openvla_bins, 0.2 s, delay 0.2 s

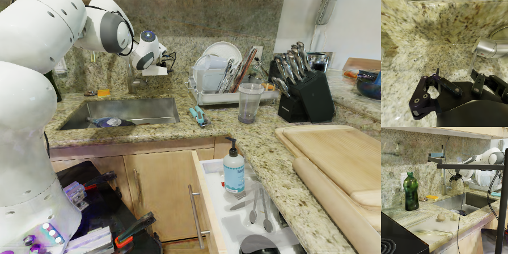R -224 -344 1198, -9 21 97, -99 6 -10, 89. Camera 371, 0 -88 -47

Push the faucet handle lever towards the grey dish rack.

125 120 114 128 128 128 255
